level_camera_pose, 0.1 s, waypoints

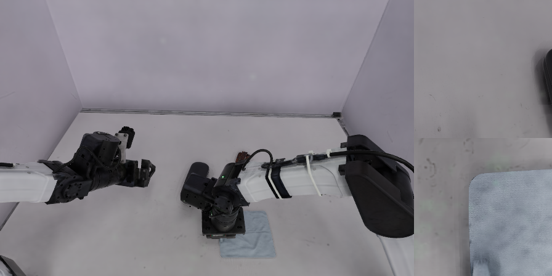R 51 643 371, 0 98 20, 100 -1 4, 8. L -183 542 506, 33 59 73, 94 -17 -29, 90. Camera 661, 1 65 76, 100 -2 0
R513661343500598520600499504008 L454635376533559573594483471090

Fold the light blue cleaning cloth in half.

R514656343501598520600499504000
